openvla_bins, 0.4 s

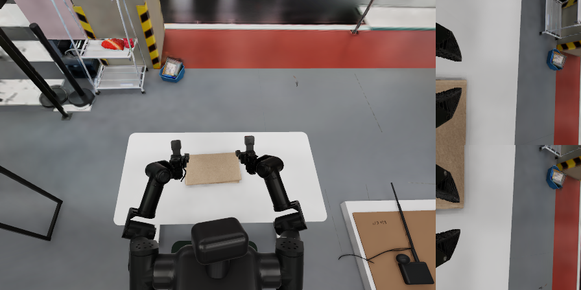R 148 35 1394, -7 -23 97, 100 -6 6, 39. L -213 57 1369, -7 -23 97, 100 -6 6, 39. Camera 1353, 3 -50 -87

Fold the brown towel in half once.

done
